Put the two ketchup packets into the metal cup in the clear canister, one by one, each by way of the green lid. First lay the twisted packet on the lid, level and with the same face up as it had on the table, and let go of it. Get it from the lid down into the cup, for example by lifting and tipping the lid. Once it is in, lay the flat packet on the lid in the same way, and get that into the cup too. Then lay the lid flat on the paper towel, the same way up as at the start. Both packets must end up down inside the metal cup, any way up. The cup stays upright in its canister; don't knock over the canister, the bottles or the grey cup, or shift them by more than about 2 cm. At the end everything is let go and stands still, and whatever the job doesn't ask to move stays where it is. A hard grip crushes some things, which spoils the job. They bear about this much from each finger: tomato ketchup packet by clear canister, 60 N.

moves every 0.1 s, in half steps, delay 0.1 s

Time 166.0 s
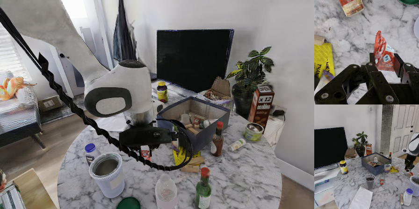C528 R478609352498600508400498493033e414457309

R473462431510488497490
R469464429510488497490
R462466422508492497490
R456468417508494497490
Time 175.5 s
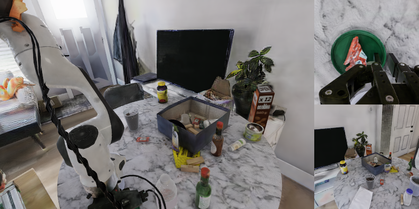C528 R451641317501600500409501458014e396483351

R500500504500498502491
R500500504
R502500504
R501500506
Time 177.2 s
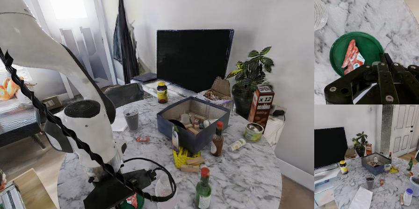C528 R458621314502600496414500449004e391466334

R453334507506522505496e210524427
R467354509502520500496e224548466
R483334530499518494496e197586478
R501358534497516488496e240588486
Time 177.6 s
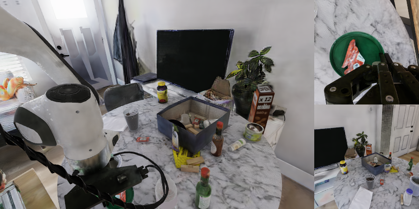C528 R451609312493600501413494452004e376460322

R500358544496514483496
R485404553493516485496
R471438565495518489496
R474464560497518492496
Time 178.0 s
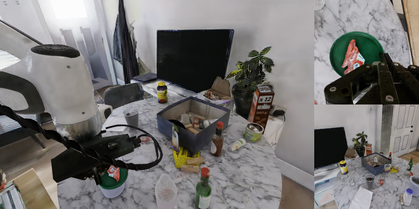C528 R448594319494600500413495451004e349469320

R469482569499516494496
R466492581498516496496
R472494576500518496496e454530481
R469496591502518496496e456530482
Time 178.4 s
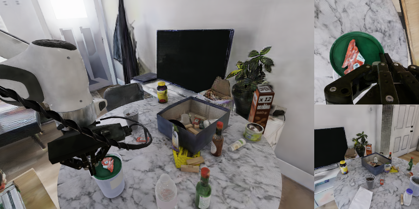C528 R442593325494600496413492451004e340474317

R466496601504518496496
R473492590505518494496
R468496595505518494496
R464498597505518494496
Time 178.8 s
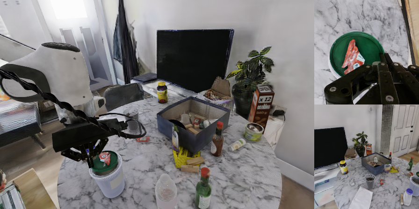C528 R437595333492600494413490451004e338475317

R469498585505518494496
R470500583507516495496
R472502580507518495496
R472504578507518495496e479516490
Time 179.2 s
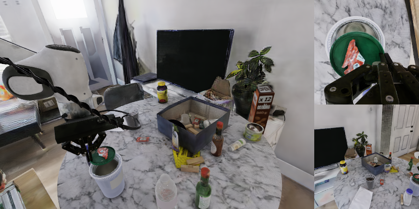C528 R433597341492599493414490451004e336477316

R477502568507518495496e481514492
R480500564507518495496
R484498559507518495496
R486498557509518495496
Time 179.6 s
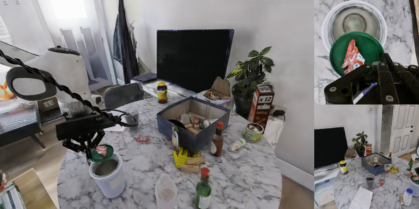C528 R430599346492599493414489451004e335478316

R486498555509518495496
R487498553509518495496
R489498553507518495496
R489498553507520495496
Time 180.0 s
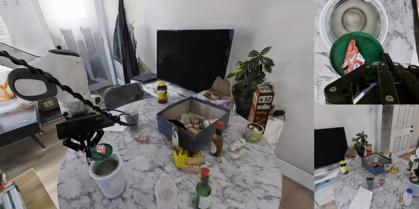C528 R428600348491599493414489450004e335478316

R491496551507520495496
R495494548509520495496e489510493
R498494542509518495496e489508493
R500492538509518495496
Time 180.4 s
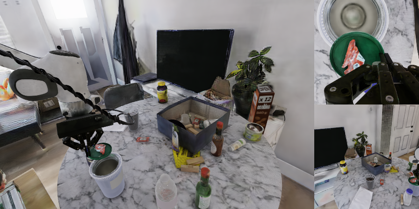C528 R427601350491599493414489451004e334479316

R500490536507518495496
R502490536507518495496
R503490530505516494496
R504492520503514494496
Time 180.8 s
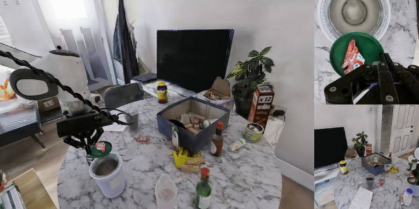C528 R426600353491600496412490453004e334479316

R503496508501510494496
R502498500500506496496
hold
R498500496
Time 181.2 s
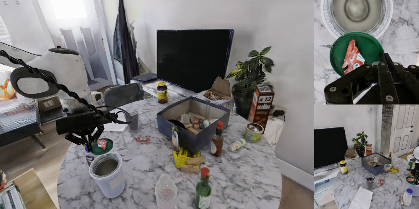C528 R427600355493600497410492458004e333479316

R499502494
R499502494
R499502494
R500502496
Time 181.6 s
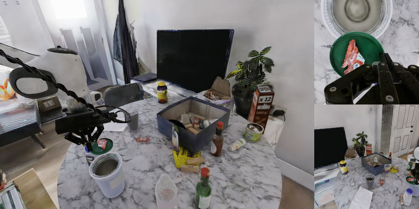C528 R427600355493600497410493458004e333480316

hold
hold
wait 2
R498496500516500506496
R498492500531498513496
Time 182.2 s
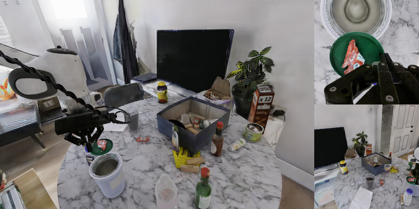C528 R427600355494600498409493458004e333479315

R496488496544498518496
R495486491552498523496
R491486493554498527496
R488486495555496530496
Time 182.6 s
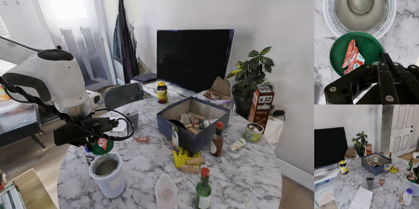C528 R428598354489598517409497458004e336476314

R486484501557494530496
R490482503559494530496
R493480505559496530496
R499478506562496528496
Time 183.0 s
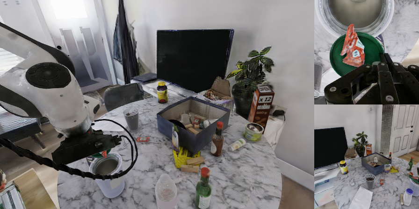C528 R427596351477588542410497456004e349466313

R501476508563498528496
R505476511566498527496
R503478514550498521496
R502480516535496516496
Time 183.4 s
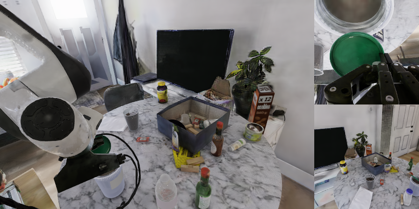C528 R427596349470574560410498456004e366459314

R502480520523494508496
R502480520516492504496
R505482515510490501496
R507482513510492501496
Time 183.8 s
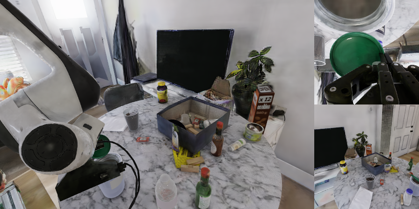C528 R427595350467567567410498457004e378455312

R505484509508494501496
R504490504508496503496
R502494500
R500498500e508500501
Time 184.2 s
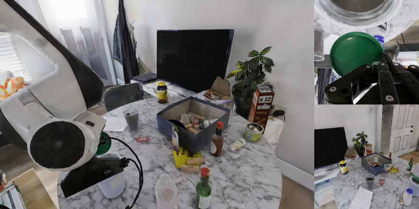C528 R428593351465565568411500454004e379454311

Re500502504
hold
R496504500
R494504501
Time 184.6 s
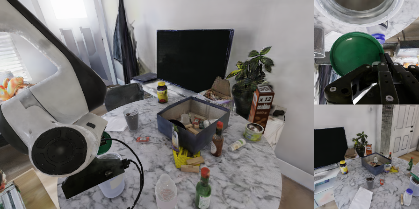C528 R428593351464563569411500455004e382454311

R496504500
hold
hold
R504500498
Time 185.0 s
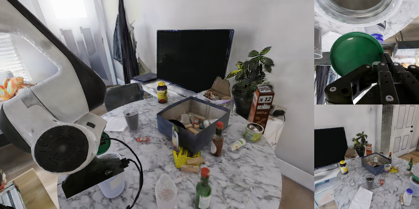C528 R427593351463563568412499453004e381454311

R504500498
hold
hold
hold
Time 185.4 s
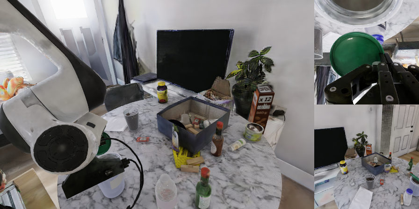C528 R427593351464564568412499453004e381454312

hold
hold
hold
hold
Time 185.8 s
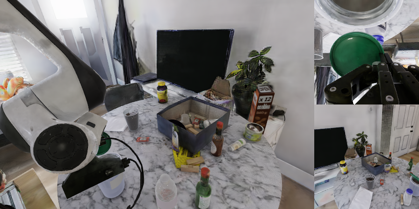C528 R428593351464564568412500453004e380454312

R515498516489494491496
R531496529478486482496
R548494543469478471496
R555494550463474466496
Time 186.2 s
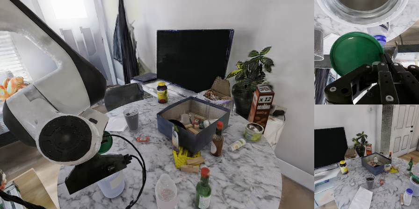C528 R431593354465569563413501450004e376456314

R557494550459472464496
R558494544457470464496
R564496541457470464496
R568498541460470462496
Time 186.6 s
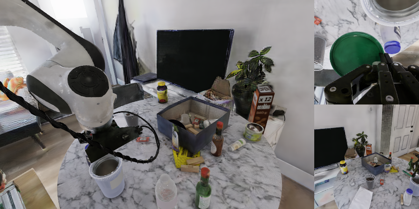C528 R437592361469583547420504440004e368459318

R578506544461472464496
R586512545463472464496
R594522544467474467496
R598526544469476469496
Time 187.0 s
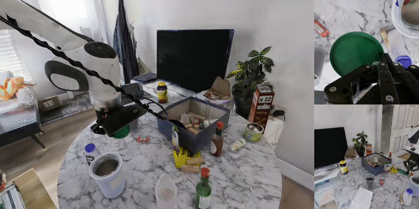C528 R447595369481596523432504427004e366464326

R587524539474480475496
R583532534476482478496
R583542532478482476496
R585550533478484476496
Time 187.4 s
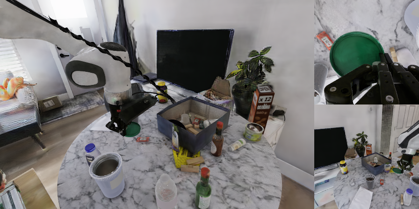C528 R456600373488599512438502422004e370469335

R574562525480484478496e531560571
R566574519482486480496e533562568
R555572514486488482496
R543574510491490487496
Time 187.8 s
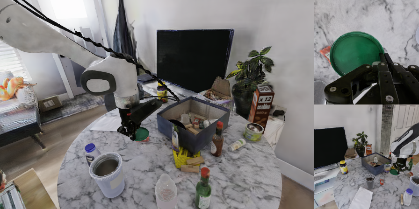C528 R464611376495600502442499418004e374477345

R535578510497492490496
R529570511501492492496
R527570509501492492496
R527564509503492492496e535536528
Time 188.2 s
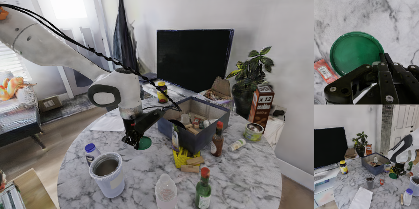C528 R465623376497600498443497418004e378485352

R527556511503492492496e536530524
R525538513503494492496
R525528515505494492496
R524520517505494492496
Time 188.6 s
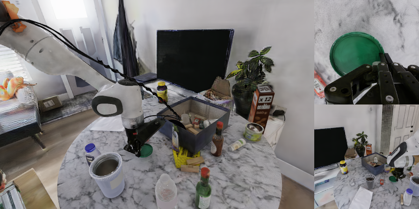C528 R466633375497600497443496418004e382491356

R522520516505492492496
R523518512503492492496
R523516512503492492496e522506504
R523510510503492492496e522502502
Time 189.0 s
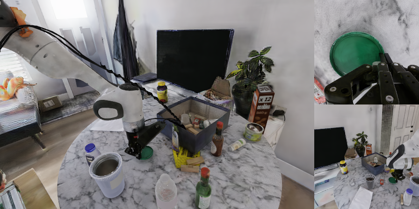C528 R466637375497600498443497418004e384493358

R523506512505494492496
R523504512505494494496
R523506512505494494496
R523502512505492492496
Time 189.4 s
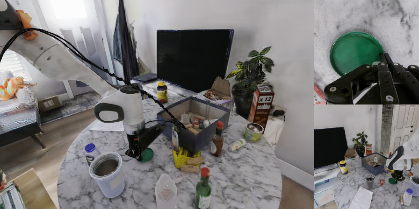C528 R466640375497600498443497418004e386494358

R523500510503492492496
R519498510503492492496
R519498510503492492496
R519498508503492492496
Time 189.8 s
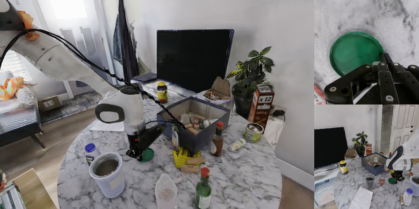C528 R466641376497600499443497418004e386495358

R519498508503492494496
R515496508501494494496
R512496505
R508496505
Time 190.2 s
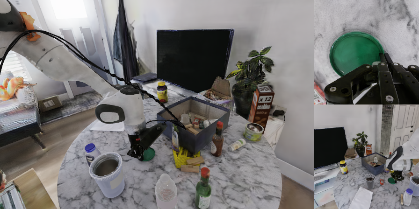C528 R468641376500600499445499416004e387495359

R502496502
hold
hold
hold
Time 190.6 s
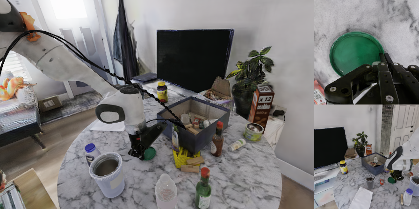C528 R469641377501600499446500416004e387495359

R498498498500502502518
R498498498500502502518
R498498498500502502517
R498498498500502502507
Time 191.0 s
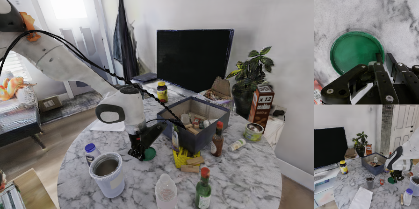C528 R469641377501600499446500416018e387495359

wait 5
R496498500
hold
R498470502
R500442502500498500500
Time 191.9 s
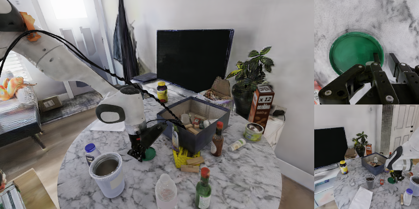C528 R469641377500600499445499416021e387495358

R497438534500486500507
R488444563502476500507
R482462561502476502506e496470483
R485478573500472500508e503486492
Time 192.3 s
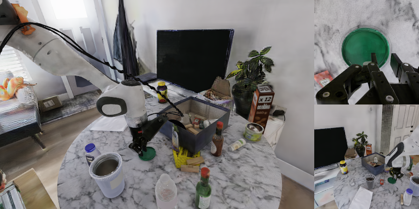C528 R470634381500600500451500413028e386492357

R488488579498468500508
R491496573500472500506
R492500582500470502507
R496502578500468502507
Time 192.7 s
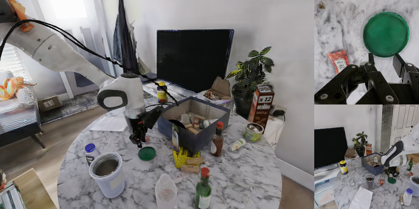C528 R468631392501600500463500407036e386491356

R501506574498468502507e525516509
R503512553498474500500e525514509
R502516544498478500508
R502514538498480500508
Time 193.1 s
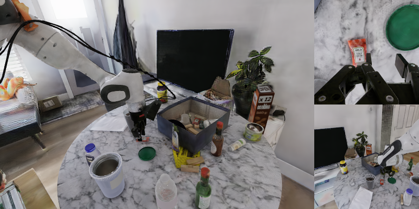C528 R468629402500600500475500403045e388491357

R500512538498480500506
R498514536498480500500
R499516532498482500500e519514508
R499518528498482500500e521512506
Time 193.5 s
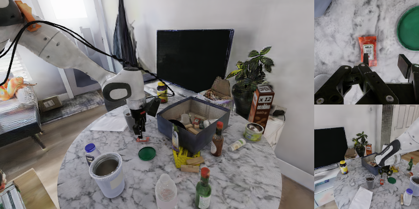C528 R468629407500600501480501402051e389492357

R499518526498484500500
R499516526498486500500
R499514526498486500500
R496514520498488500500
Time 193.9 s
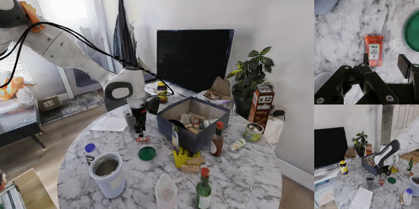C528 R469629410500600500485500401051e391492357

R495516514498490500500e512508503
R495518508498490500500e512508505
R495518506498492500500
R495516506498494500500
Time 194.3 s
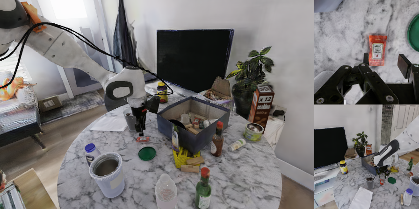C528 R469629411500600500487500401051e392492357

R495514508500494500500
R495512506
R500510504
R504506500
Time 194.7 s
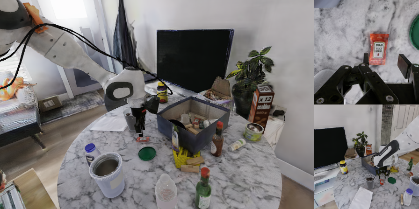C528 R468630411499600500488500401051e393493357

R504504500
R504504500
hold
hold
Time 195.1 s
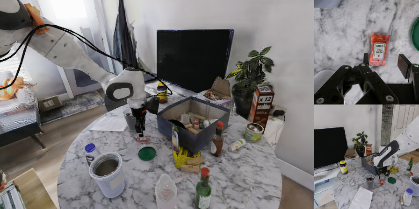C528 R468631412499600500489500401051e393493357

hold
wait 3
R498518500
R498532500500502500500
R498542500
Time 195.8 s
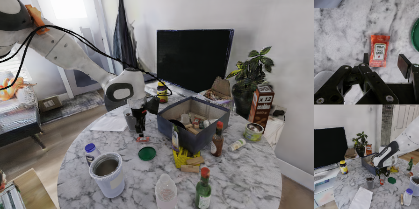C528 R468632412500600500490500401051e393494358

R500544502500504498500
R502532504
R499526506e518512504
R499522508e520506502
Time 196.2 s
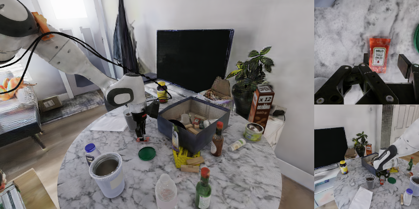C528 R468637411501600498490498401051e394497359

R499520506502506502500
R502516502
R502516502
R500518502
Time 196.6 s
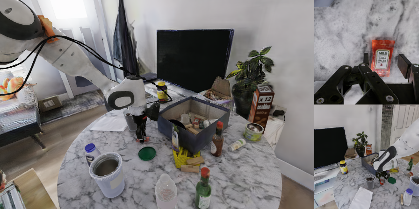C528 R468640411500600500489500401051e397498360

R500514502
R500510500e510502501
R500506500e508500499
hold
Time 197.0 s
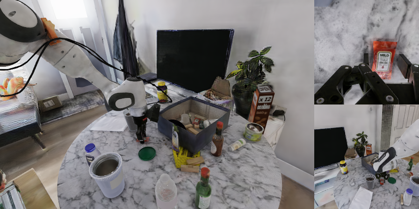C528 R468642412500600500490500401051e397499360

hold
hold
hold
hold
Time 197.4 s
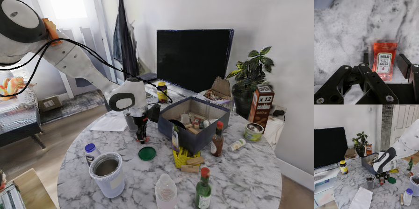C528 R468643412500600499489499401051e398499360

hold
hold
hold
hold
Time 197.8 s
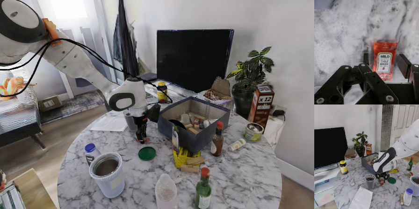C528 R468643412500600499488499401051e398499360

hold
R498498498500500500460
R498498498500500500460
R498500498500500500460
R499502494500500500461
